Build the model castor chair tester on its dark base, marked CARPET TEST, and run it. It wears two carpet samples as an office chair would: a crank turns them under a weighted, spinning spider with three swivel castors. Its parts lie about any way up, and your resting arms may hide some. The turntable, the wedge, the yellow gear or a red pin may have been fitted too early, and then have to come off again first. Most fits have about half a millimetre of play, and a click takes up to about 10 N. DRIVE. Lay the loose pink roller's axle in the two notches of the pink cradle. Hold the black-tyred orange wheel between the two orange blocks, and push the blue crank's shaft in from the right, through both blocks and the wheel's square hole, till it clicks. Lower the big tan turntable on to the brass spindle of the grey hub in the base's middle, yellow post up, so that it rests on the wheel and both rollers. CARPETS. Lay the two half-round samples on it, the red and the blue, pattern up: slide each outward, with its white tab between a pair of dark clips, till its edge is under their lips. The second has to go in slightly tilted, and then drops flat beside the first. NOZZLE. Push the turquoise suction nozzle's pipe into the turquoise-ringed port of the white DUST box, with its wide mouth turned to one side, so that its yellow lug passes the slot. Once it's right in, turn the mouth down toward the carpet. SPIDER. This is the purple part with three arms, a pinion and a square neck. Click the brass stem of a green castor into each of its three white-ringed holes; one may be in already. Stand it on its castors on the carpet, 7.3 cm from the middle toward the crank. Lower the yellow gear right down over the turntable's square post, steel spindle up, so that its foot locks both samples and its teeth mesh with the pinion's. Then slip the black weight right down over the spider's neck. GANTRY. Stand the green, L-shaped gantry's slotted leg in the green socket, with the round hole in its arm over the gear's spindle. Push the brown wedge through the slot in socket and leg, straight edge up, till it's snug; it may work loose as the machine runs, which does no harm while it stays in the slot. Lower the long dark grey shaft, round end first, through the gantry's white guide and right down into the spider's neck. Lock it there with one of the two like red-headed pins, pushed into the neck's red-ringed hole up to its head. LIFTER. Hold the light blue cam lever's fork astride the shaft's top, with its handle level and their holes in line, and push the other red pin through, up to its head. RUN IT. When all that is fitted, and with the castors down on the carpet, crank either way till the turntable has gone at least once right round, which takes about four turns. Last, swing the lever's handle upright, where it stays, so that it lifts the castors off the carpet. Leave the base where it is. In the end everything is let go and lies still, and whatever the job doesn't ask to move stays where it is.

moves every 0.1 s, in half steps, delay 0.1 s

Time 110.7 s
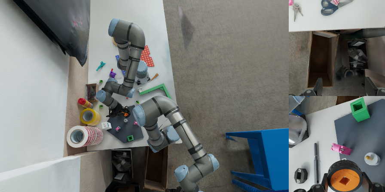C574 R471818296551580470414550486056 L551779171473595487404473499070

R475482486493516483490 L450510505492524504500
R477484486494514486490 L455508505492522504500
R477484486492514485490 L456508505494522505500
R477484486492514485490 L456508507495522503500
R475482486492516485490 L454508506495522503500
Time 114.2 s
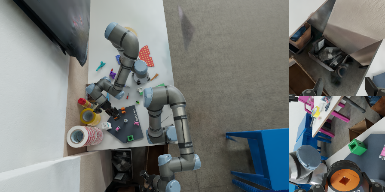C574 R455805286559550437437578503056 L505787187451587496439470573070

L459508529494522506500
L459508529492522506500
L462506528492520506500
L464506528492520506500
L463506530492522506500
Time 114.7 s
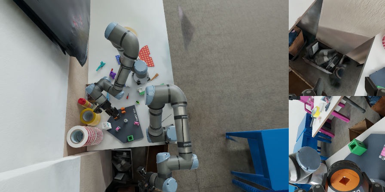C574 R455805286559550437437578503056 L499788191449586498449471581070

L463506530492522506500
L463506532492522506500
L463506532494522506500
L465506531494522506500
L465506533494522506500
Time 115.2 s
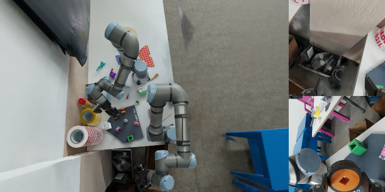C574 R455805286559550437437578503056 L493789196446584501459473587070

L466506533494522506500
L466506535492522506500
L466506535492522506500
L466506535492522506500
L466506533492520506500
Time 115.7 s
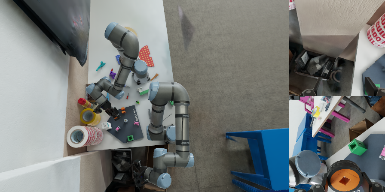C574 R455805286559550437437578503056 L488790201444582504470474592070

L468506536494520506500
L468506536494520506500
L469506538494522506500
L469506538493522508500
L469506538491522508500
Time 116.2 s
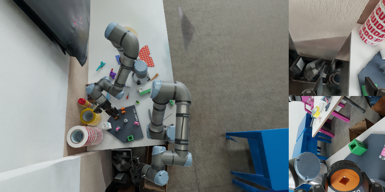C574 R455805286559550437437578503056 L483790206442581508481477595070

L470506537491520508500
L471506539491520508500
L471506539494520506500
L472506542494522506500
L472506542493522508500
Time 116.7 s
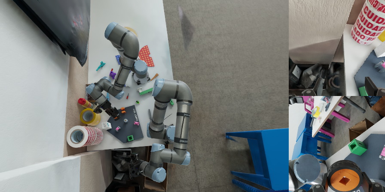C574 R455805286559550437437578503056 L479791212440579511492480598070

L472506542493522508500
L473506540493520508500
L475504540493520508500
L474504542493520508500
L476504543493522508500
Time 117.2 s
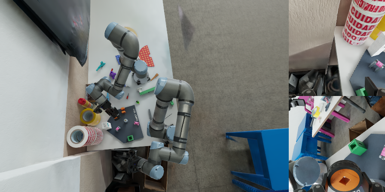C574 R455805286559550437437578503056 L475792218438577515503483599070

L475506545491522508500
L475506545491522508500
L478506543493520508500
L478504543493520508500
L479504546493520508500
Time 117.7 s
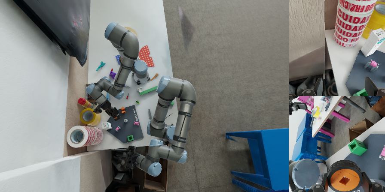C574 R455805286559550437437578503056 L471793224437575519515488598070

L479504546493520508500
L479504546493520508500
L479506546493522508500
L481506547493520508500
L481506547493520508500
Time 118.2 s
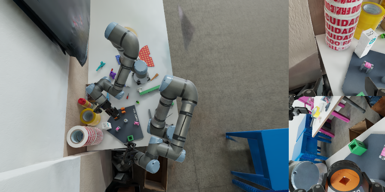C574 R455805286559550437437578503056 L468794231436573523526492596070

L483504547493520510500
L483504547493520510500
L485504548493520510500
L485504548493522510500
L485504548493522510500
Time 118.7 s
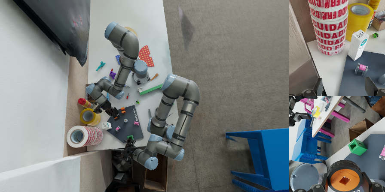C574 R455805286559550437437578503056 L466794238435571528536497593070

L487504548493520510500
L487504548494520511500
L488504551495520509500
L488504551495520509500
L488504551493520510500
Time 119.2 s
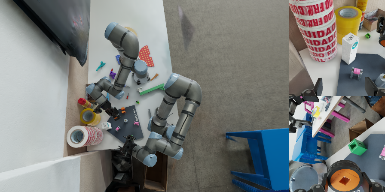C574 R455805286559550437437578503056 L464795245434568532546502589070

L489504549493520510500
L492504537495516509500
L494504538495516509500
L494504540495516509500
L494504544495518509500
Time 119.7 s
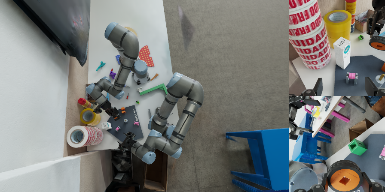C574 R455805286559550437437578503056 L462795252434566536554507584070

L494504546495518509500
L493504548494518511500
L495504549494520511500
L496502539495514509500
L496502539495516509500
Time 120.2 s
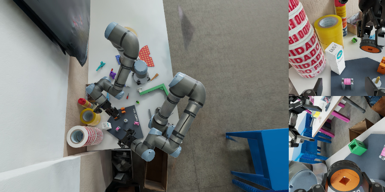C574 R455805286559550437437578503056 L462796258435564540560511579070

L498502541495516509500
L498502546495516509500
L498504547495518509500
L498504546495518509500
L499504544495516509500
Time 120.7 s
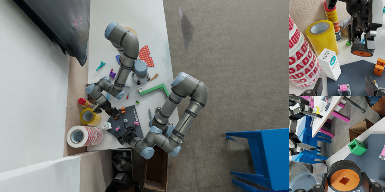C574 R455805286559550437437578503056 L461796265436562545566516573070

L498502539495516509500
L499502537495514509500
L500502534497512510500
L501502532498512508500
L502502528498510508500
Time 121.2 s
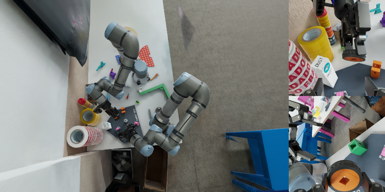C574 R455805286559550437437578503056 L461797271436560548571521567070

L502502526498510506500
L501502523498508506500
L502502521498508506500
L502502520499508504500
L501500517499506504500
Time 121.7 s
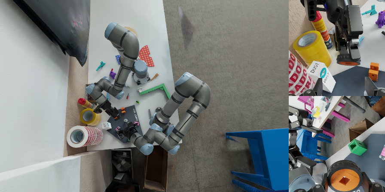C574 R455805286559550437437578503056 L461797274437559551573524564070

L502500515497506503500
L502500515499504504500
L500502513499504504500
L500502513
L501502511499504502500
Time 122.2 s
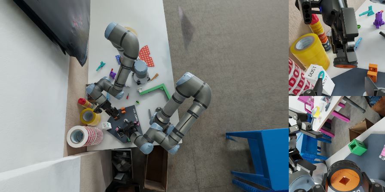C574 R455805286559550437437578503056 L462797277437558552575526561070

L501500511
L501500509499504502500
L500500508
L500500508499504502500
L500500508
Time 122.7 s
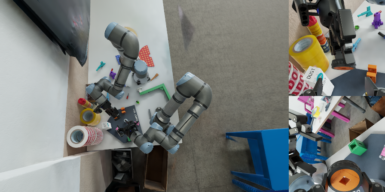C574 R455805286559550437437578503056 L462797278438558553575527560070

L501502509499504502500
L501502509
L501502511499504504500
L500502508
L500500506
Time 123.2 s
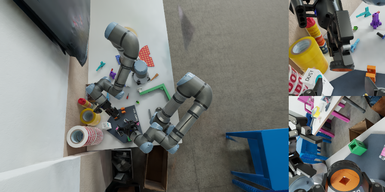C574 R455805286559550437437578503056 L462797279438557554576527559070

L499500504
hold
hold
hold
hold
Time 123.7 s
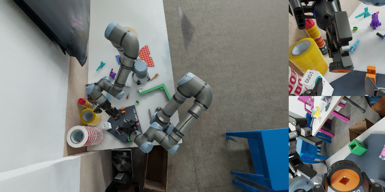C574 R455805286559550437437578503056 L462797280438557554576528558070

hold
L494506506
L485512514501502498500
L477516520
L477516520
L477516520
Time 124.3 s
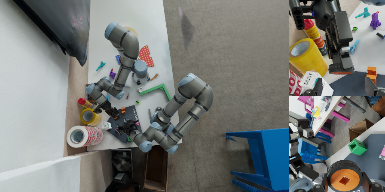C574 R455805286559550437437578503056 L460798281438557554577528557070

L477516520
L479518519
L480518517
L482516517500502500500
L486514512
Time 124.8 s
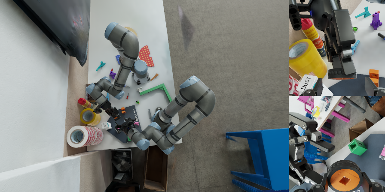C574 R455805286559550437437578503056 L457801284439557555577528557070

L486512512
L488512511
L489510509
L489510509
L489510509
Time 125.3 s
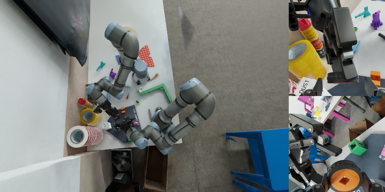C574 R455805286559550437437578503056 L455803286439557555578528556070

L489510507
L491508508
L492508506
L494508506
L494506505
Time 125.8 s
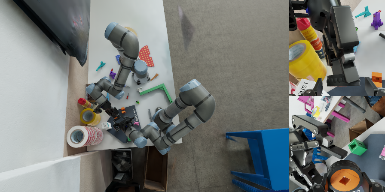C574 R455805286559550437437578503056 L453804288439557555578528556070

L494506505
L495506503
L495506503
L495506503
L495506503
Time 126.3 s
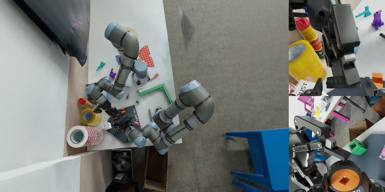C574 R455805286559550437437578503056 L452805288439557555578528556070

L494506505
L494506505
L494506505
L495506503
L497504503
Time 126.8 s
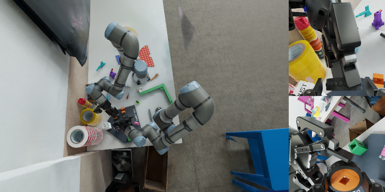C574 R455805286559550437437578503056 L451805289439557555578528556070

L497504501
hold
L500502500501500498460
L500500500501500498460
L500500500500500500460
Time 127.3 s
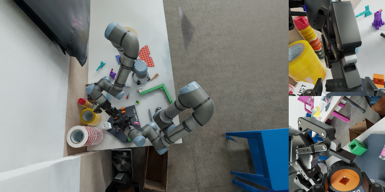C574 R455805286559550437437578503056 L451806289439557555578528556070

hold
L499498497500500500460
L500500500500500500460
L500500500500500500460
L500500500500500500460
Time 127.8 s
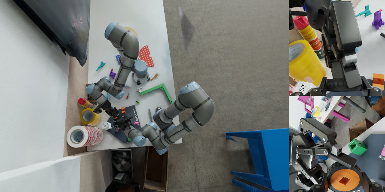C574 R455805286560550437437578503056 L451806289439557555578528556057

hold
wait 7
R500500500500500500514
R500500500500500500514
R500500500500500500514
R500500500500500500514
